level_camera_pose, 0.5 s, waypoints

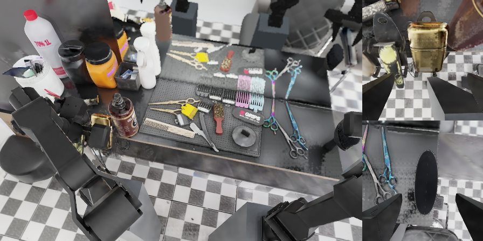R 509 553 310, 4 91 41, 99 0 -11, 65. L -268 602 325, 10 90 43, 98 -1 -22, 86. Camera 709, 1 85 52, 100 -1 0
R627638327504591541599500489065 L433651331510590543598499478086

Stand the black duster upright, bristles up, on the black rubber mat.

R627651333508590542598500482049 L433650331
